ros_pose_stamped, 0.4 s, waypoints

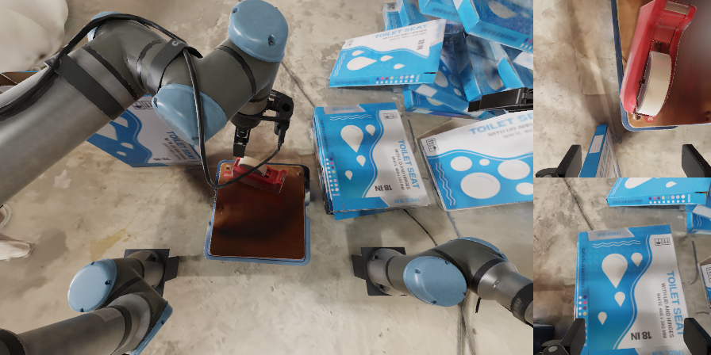R 378 -502 620, 49 0 -87, -1 -100 -1, 87. L 372 61 502, 6 17 -98, -99 14 -4, 88. Camera 95 -2 968, 33 -1 -94, -1 -100 0
right_pose: {position: {x: 0.3779, y: -0.5023, z: 0.6199}, orientation: {x: -0.968, y: 0.006, z: -0.252, w: 0.003}}
right_gripper: {position: 0.0874}
left_pose: {position: {x: 0.3721, y: 0.0613, z: 0.5023}, orientation: {x: -0.653, y: 0.752, z: 0.043, w: 0.081}}
left_gripper: {position: 0.0876}

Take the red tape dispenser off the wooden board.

left_pose: {position: {x: 0.3145, y: -0.0209, z: 0.4713}, orientation: {x: -0.538, y: 0.831, z: 0.076, w: 0.117}}
